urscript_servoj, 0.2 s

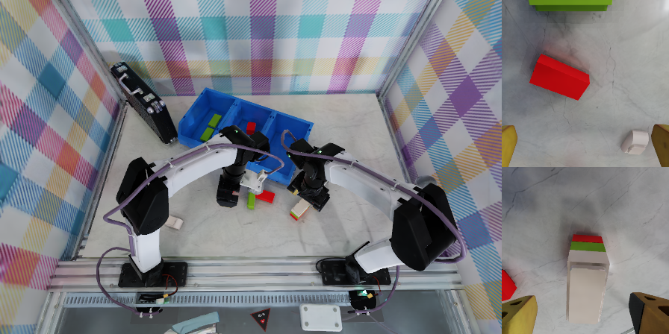R joints 33 86 60 -63 -1 73, 210 -166 87, 0 2 -100, -64 -77 -1, 65. L joints -48 111 93 -80 -9 49, 243 76 111, 1 20 -98, -99 12 1, 93. Camera -109 -2 852, 50 1 -87, -1 -100 -1
servoj([0.5706, 1.5012, 1.0406, -1.0927, -0.0181, 1.2724]) # right
rq_move(80) # right
servoj([-0.8364, 1.9356, 1.6213, -1.3919, -0.1514, 0.8530]) # left
rq_move(5) # left

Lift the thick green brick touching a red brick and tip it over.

servoj([0.5209, 1.4111, 1.1038, -1.2050, 0.0497, 1.0028]) # right
rq_move(3) # left
